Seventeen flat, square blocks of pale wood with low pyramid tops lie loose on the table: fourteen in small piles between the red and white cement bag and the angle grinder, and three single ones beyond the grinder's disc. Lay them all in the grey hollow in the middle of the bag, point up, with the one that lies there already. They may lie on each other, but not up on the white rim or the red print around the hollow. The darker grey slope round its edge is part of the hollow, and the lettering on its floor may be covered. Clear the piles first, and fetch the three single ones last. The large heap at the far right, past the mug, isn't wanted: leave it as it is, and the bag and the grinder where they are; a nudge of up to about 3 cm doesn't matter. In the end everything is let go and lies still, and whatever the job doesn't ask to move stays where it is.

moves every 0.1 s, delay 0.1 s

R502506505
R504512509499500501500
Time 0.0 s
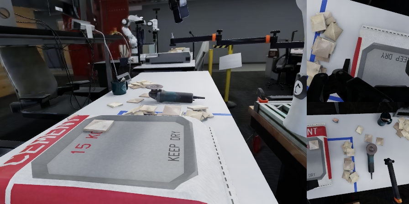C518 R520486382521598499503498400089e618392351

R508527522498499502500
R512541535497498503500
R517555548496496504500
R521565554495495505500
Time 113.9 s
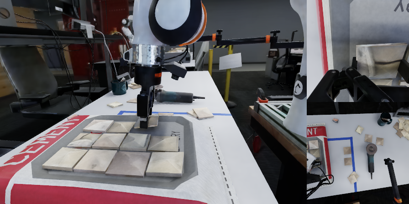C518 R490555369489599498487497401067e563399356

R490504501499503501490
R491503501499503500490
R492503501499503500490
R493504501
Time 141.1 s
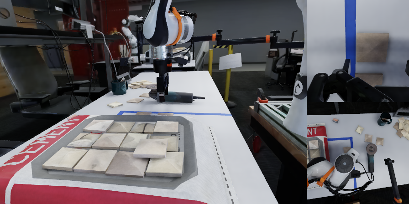C518 R507556430501600501479502402088e558405371

R500506500
R501506501
R501505501
R501504501
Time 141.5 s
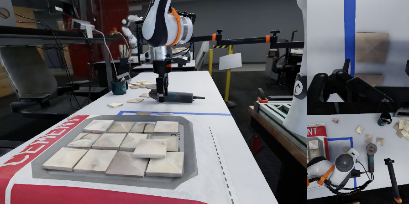C518 R507556430501600501480501402088e557405371

R500503501
hold
hold
hold
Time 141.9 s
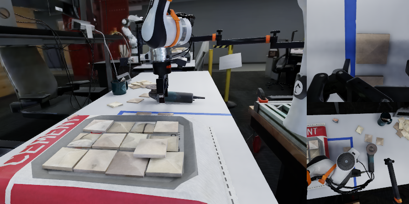C518 R507558431502600500480500402088e556406372

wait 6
R501506499
R501513499
R501529499500500501500
R502543501501500502500
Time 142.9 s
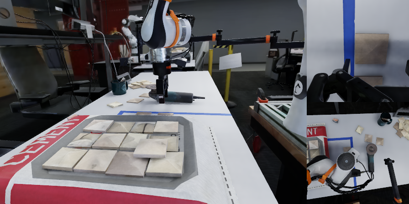C518 R507559430502600498480499402088e555407373

R501548504503500502500
R501549507503500501500
R499539508503500500500
R497528508503500500500
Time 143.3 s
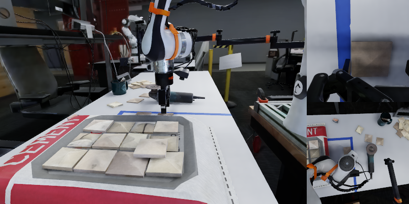C518 R508570428501600497479498402088e550412377

R495516508503500501500
R495508507503500501500
R496504506503500502500
R497502506503500501500
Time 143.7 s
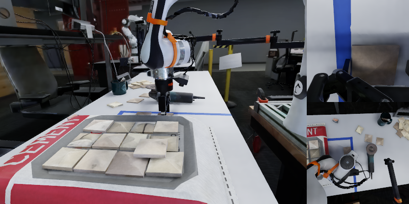C518 R508575429502600497479498402088e547416379

R498502505503500501500
R498502505503499501500
R499502504
R500503502
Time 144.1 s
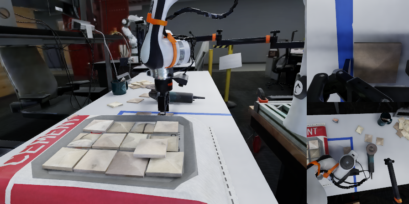C518 R507575430501600499479499402088e547417380

R501502501
hold
hold
hold
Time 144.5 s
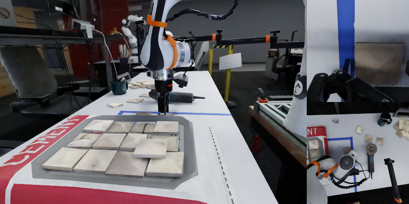C518 R507576430500600500479500402088e546417380

hold
R500499500500500500460
R500499499500500500460
R500499499500500500462
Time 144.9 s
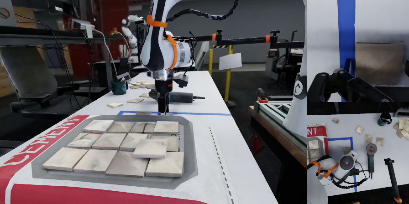C518 R507576431500600500480500402081e546417380

R500499499500500500471
R500499499500500500478
R500499499500500500478
R500499499500500500478
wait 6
R500494499
R500488499
R500475496
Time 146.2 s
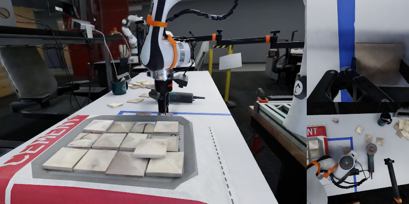C518 R507576430500600500480500402070e547417379

R501462492
R502448478
R502437463
R501435443498501499490
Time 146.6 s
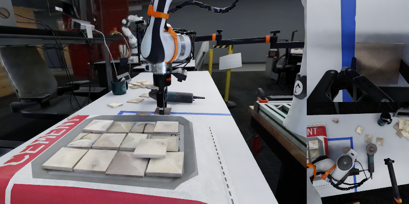C518 R505567430499600502481502402070e551412375

R501437428497500499490
R502448416497500499490
R503457411497500499490
R504468410
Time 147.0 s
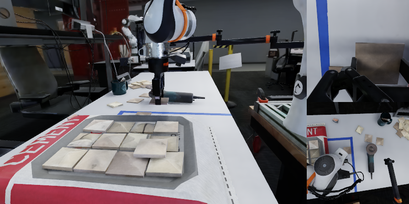C518 R501551411499600502484502401070e564400365

R504476410498501498490
R503486412
R501493412499501498490
R501502419
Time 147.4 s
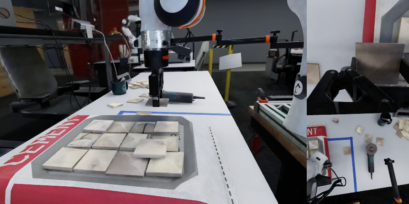C518 R500545384498600501485500401070e575395359

R500509426
R500517443500501498490
R498522457
R498525476
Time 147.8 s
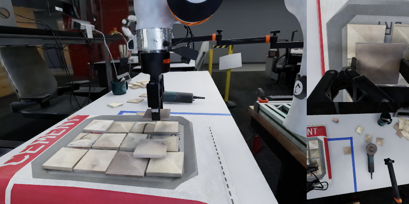C518 R499546362499600500487500401070e575394354

R498526488501503499490
R498520496501503499490
R497514499500503499490
R496509499500503499490
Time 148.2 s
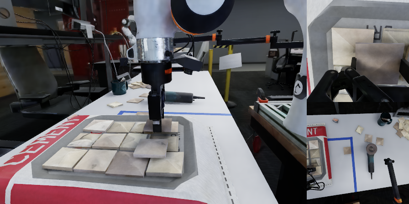C518 R500551357500600500488500401070e571396352

R496505499500503500490
R495504499
R495504499
R496505499
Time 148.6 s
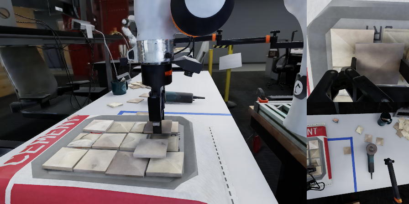C518 R500552357499600500487500401070e570396352

R497504500
R498503500
R499502501
hold
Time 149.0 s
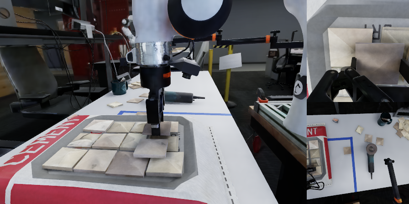C518 R499553357500600500485500401070e568397351

hold
R500498501
R500498501
hold
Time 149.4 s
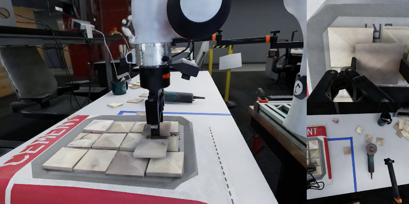C518 R499554357500600500485500401070e568397351

hold
hold
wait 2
R501498500500500500519
R501498500500500500519
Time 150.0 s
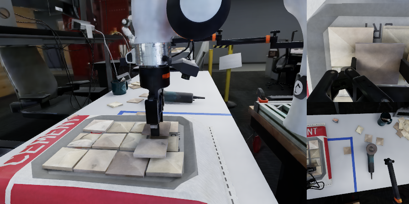C518 R499553357500600500485500401070e568397351

R501492503500500500519
R500486506500500500512
R497481523
R495478540
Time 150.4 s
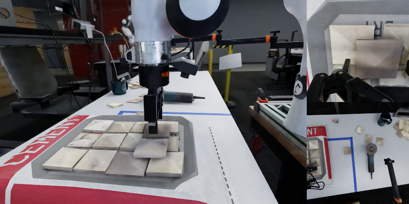C518 R498552358499600500484500401088e569397351

R492483561
R489488578500499497500
R487496587500498497500
R485503589499499497500
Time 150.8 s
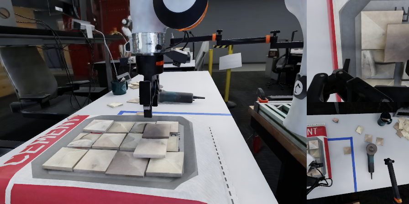C518 R494547374497600501482500402088e571396355

R483512587499499497500
R482518586499498496500
R481524585499498496500
R480526585499498496500
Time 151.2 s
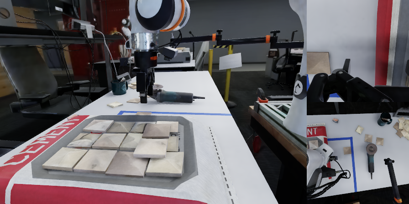C518 R490546400497600501480500402088e565399361

R480527579498498496500
R480528573498498497500
R482527559497498497500
R483526549497498498500
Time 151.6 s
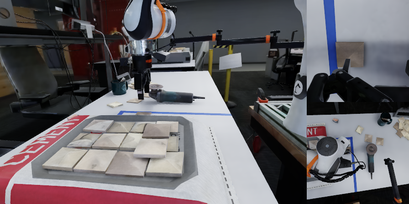C518 R486550424498600502479502402088e554406368

R487523534497498498500
R489520523497498498500
R493516511497498499500
R495512504496498499500
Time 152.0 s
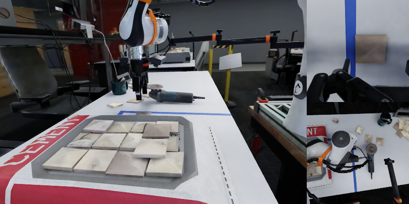C518 R483555436500600503479503402088e548413373

R497509500496498499500
R499507499496498499500
R499507499496498499500
R500507499497498499500
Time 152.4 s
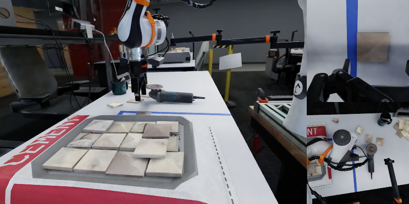C518 R482556436500600502479502402088e547414374

R500507500497498500500
R500505501
R500503500
hold
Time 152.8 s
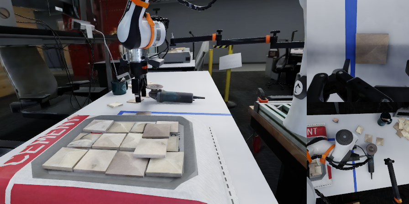C518 R482557436500600500481500402088e546415376

hold
R499498499
hold
hold
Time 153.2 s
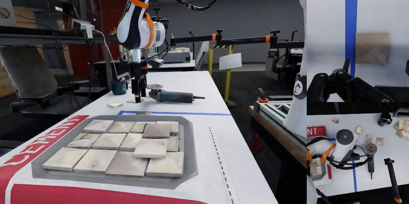C518 R481558436500600499481499402088e546416376

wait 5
R502506499
R502513499
R502529500
R502544500
R500550502
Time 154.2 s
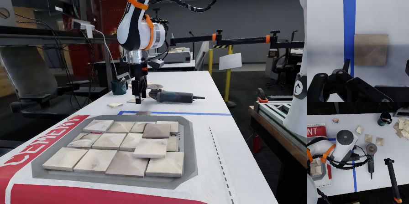C518 R482560435501600498481498402088e545417377

R498550505
R496540507503500501500
R494529508503500501500
R493517508503499502500
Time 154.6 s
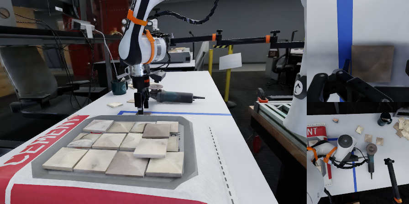C518 R484572434502600498480498402088e541423379

R492510507503499502500
R493505506502500503500
R494504506502500502500
R495504505502500502500
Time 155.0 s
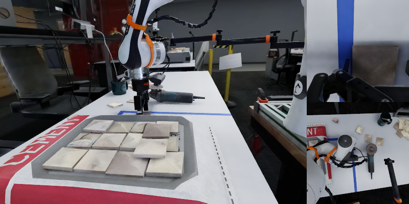C518 R483575435502600498481499402088e539425380

R496505505
R497505504
R498505503
R499503502
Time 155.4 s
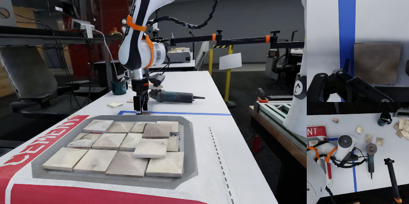C518 R482575436501600500480500402088e539426380

hold
hold
hold
hold
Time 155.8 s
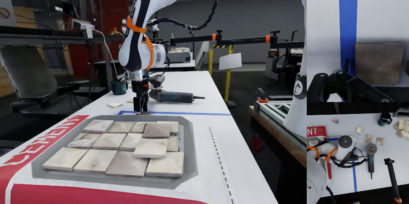C518 R482576436500600500481500402088e539426380

hold
hold
R501499499500500500460
R501499499500500500460
R501499499500500500462
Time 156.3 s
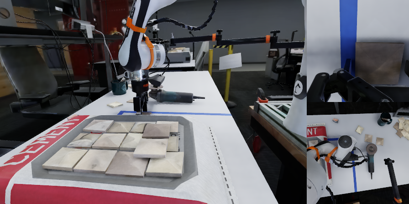C518 R482576436500600500481500402081e539426380

R501499499500500500471
R501499499500500500478
R501499499500500500478
R501499499500500500478
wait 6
R501493499
R501487498
R501472494
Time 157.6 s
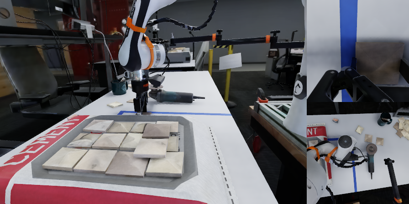C518 R482576436500600500481500402070e539426380

R501458489
R501443472
R503433457
R505433437499500497490
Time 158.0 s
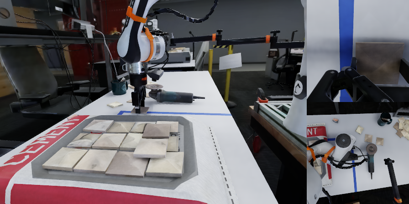C518 R479566434498600501482501402070e543420377

R506438422499500497490
R508449412499501497490
R510459409500501497490
R511470408500501497490
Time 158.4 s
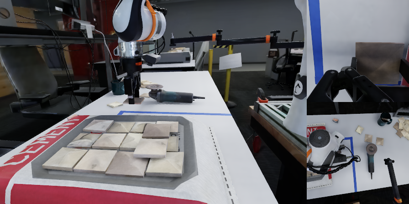C518 R476550412497600500484500401070e552407366

R510477409500502497490
R509484410500502497490
R506489410501502497490
R504496411501502497490
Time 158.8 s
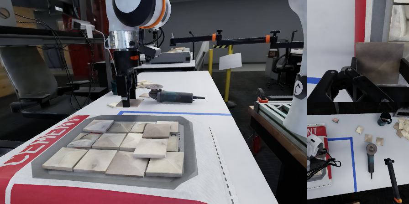C518 R477544384498600499486499401070e561401357

R502501411501502498490
R501507418
R499513424
R497518440502502499490
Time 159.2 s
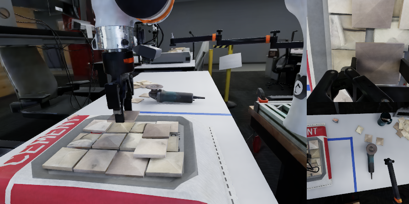C518 R477544355500600498487498401070e563399350

R496524453502502499490
R495527473503502499490
R493527487503503499490
R492521497503503500490
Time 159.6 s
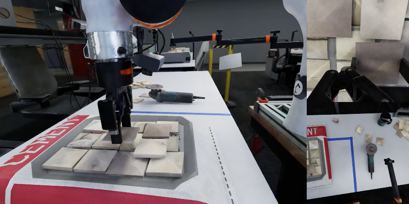C518 R478549340500600498487498401070e561401346

R490513500502503500490
R490508501502503500490
R490504500501503500490
R491504500501503500490
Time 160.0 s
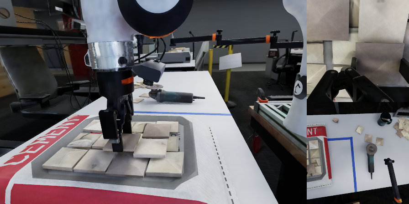C518 R478552339500600499487499401070e558402345

R492504500501503500490
R493504500
R495504500
R497503500
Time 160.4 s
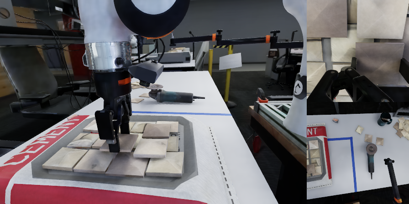C518 R477552339500600499485499401070e557403344

hold
hold
R502498501
R502498502
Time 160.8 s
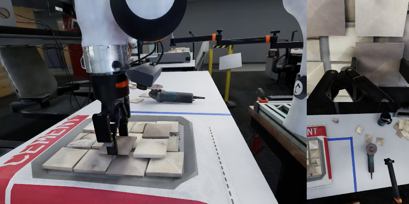C518 R476554339500600500484500401070e556404344

R502498502
R502498502
R502498501
R502498501
R502498500
R502498500
R502498500
R502498500500500500519
